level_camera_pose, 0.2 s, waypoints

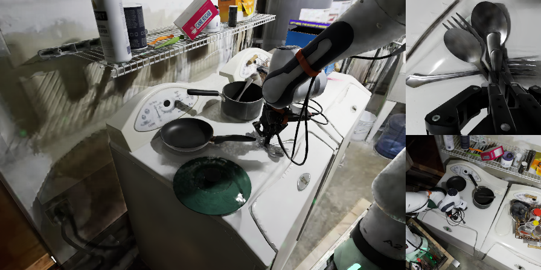R 246 527 701, 0 100 1, -98 0 -19, 9. Camera 548, 1 58 81, 100 -2 0
R562632425500600501402500481009

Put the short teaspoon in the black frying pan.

R561631425500600501402500481000
